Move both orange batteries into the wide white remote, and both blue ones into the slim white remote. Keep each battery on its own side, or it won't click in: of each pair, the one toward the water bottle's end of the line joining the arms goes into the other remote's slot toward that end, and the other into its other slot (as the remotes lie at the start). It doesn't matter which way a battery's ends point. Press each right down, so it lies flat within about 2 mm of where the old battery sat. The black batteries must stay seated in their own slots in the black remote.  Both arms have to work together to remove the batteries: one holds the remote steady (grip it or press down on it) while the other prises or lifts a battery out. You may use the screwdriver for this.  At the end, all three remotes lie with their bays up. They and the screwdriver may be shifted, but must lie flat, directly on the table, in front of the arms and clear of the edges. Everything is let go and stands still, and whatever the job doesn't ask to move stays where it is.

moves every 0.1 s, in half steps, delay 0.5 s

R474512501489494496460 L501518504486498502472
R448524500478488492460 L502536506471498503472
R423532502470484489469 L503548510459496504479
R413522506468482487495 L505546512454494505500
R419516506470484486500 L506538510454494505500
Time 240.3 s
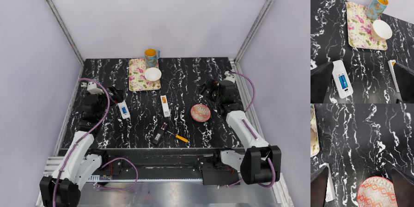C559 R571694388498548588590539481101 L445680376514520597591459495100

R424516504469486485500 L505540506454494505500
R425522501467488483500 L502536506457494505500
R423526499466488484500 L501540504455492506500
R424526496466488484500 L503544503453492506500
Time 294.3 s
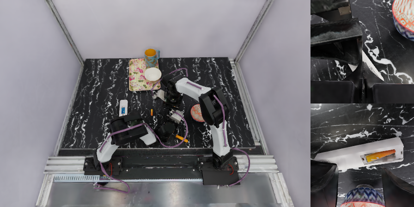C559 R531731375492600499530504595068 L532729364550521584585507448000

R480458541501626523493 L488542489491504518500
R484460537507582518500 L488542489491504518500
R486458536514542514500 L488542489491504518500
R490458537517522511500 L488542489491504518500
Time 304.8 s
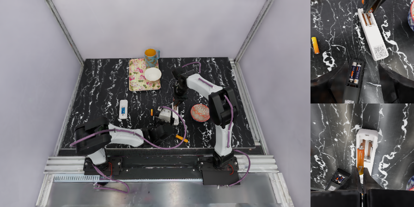C559 R529724382483598512599517501009 L514715353531540586595491470051

R442486497513504494492 L426460531485472473500
R439486502516504494492 L425464532486472475500
R437486503515504496492 L428462532486474475500
R436486499513504494492 L431460533489474475500
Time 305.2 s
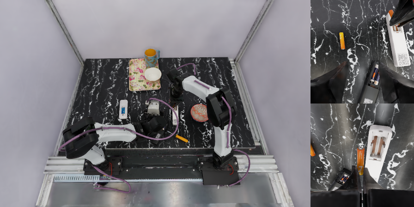C559 R523724379485598514599514503009 L500714358517547586598486489051

R436486496513506494492 L431458533489474475500
R439484496513506494492 L438454535491476474500
R443486491512506492492 L439448539491474474500
R444486490512504492492 L442440543494474474500
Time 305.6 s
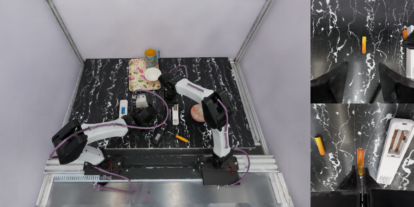C559 R515725376488598517599511503009 L486712364507556583598479506051

R448486491511504491492 L448436547496476474500
R448488489511504491492 L443436548499476474500
R447488487512504490492 L441438548498476476500
R450490487512506490492 L442438549499478477500
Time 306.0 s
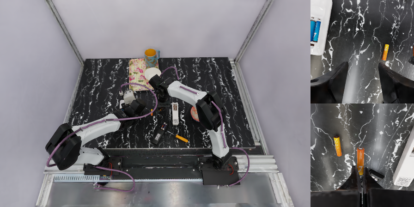C559 R505725374490597521599510503009 L472714367497566575594476524051

R453500488512506490492 L442440552498478479500
R458508491511504491492 L443446551496478480500
R467514492511504491492 L445452546496480483500
R476508497509504492492 L464454538502486487500
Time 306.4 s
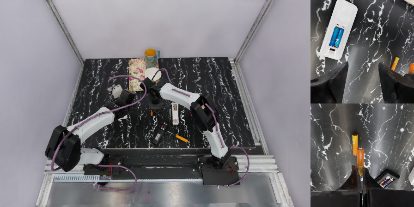C559 R496725372492597525600507503009 L459712372490574567587474541051

R482512500509504492492 L486456530508494491500
R485514504509502495492 L502456524513500494500
R488516505509502495492 L506456526517502496500
R490516506509502498492 L505452530520500496500
